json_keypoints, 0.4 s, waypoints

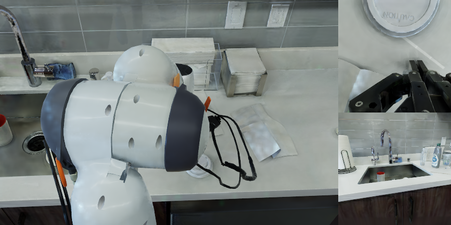R 408 -244 13, 0 1 -100, -34 94 1, 7. Camera -201 -6 862, 66 -23 -72, -33 -94 0
{"arm": {"points": [407.5, -244.6, 133.5, 412.4, -256.6, 13.4, 403.2, -230.9, 13.5]}}

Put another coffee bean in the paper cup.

{"arm": {"points": [423.4, -249.4, 279.7, 426.9, -258.9, 159.7, 420.9, -239.8, 159.7]}}
